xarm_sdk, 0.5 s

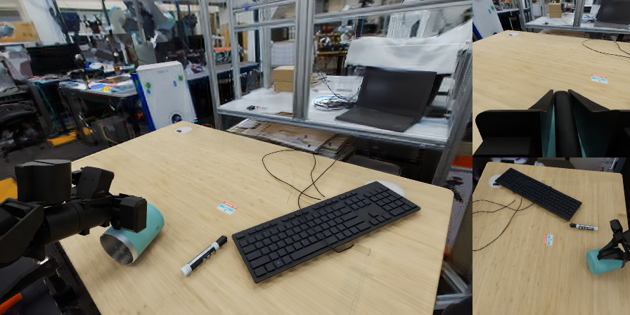R 378 124 116, 87 29 -41, 31 -95 -1, 15. Camera 212 -351 430, 66 59 -47, 63 -77 -9
arm.set_servo_cartesian([378.4, 124.3, 116.4, -178.9, -65.9, 17.1])
arm.set_gripper_position(150)

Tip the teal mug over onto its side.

arm.set_servo_cartesian([378.1, 124.5, 114.8, -179.6, -65.4, 17.8])
arm.set_gripper_position(252)
